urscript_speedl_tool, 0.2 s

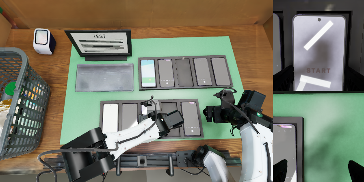R 359 697 144, -1 94 33, 100 0 3, 89. L 66 748 117, -6 94 33, 100 6 2, 75. Camera 791, 0 94 33, 100 0 0

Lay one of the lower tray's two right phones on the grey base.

speedl(in_tool([0.000, 0.000, 0.000, 0.00, 0.00, 0.00]), a=5) # right
rq_move(17) # right
speedl(in_tool([0.000, 0.002, 0.001, -0.01, -0.01, -0.01]), a=5) # left
rq_move(85) # left
